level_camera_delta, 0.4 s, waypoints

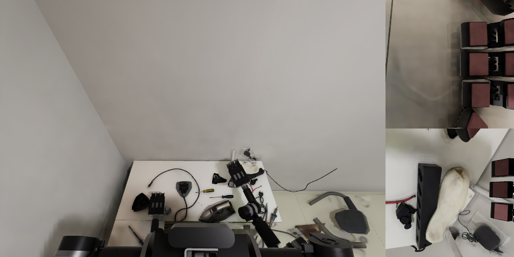R 295 1263 669, -71 57 42, 46 -7 88, 66, tips -27 91 162, -18 158 184, -23 181 160, -21 200 131. L -250 1417 488, 70 53 48, 69 -33 -64, 7, tips -15 -101 153, -28 -102 124, -35 -123 102, -37 -141 77. Camera 1410, -1 73 68, 100 2 0

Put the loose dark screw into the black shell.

R500500500500500500499t500500500i500500500m501501501r501501501 L498501497500500500499t500500500i499500500m499500500r500500500
